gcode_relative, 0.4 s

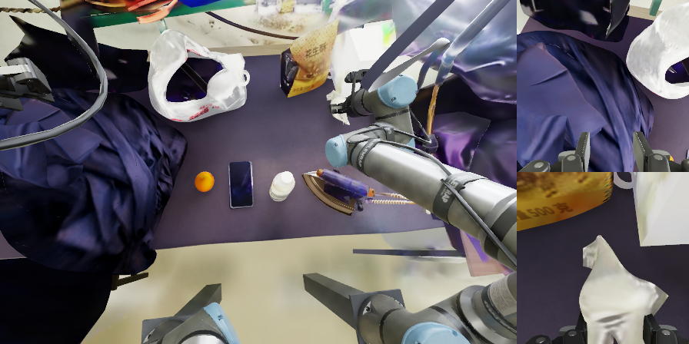R 690 -300 60, 45 0 -89, 1 -100 0, 48. L 508 395 434, 41 11 -91, 26 -97 0, 43. Camera 255 68 745, 31 -7 -95, -10 -99 4

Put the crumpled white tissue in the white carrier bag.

T1 G91 G1 X8.9 Y205.5 Z62.1 A4.2 B-5.7 C23.5 S7.5
T2 G91 G1 X0.0 Y0.0 Z0.0 A0.0 B0.0 C0.0 S41.8
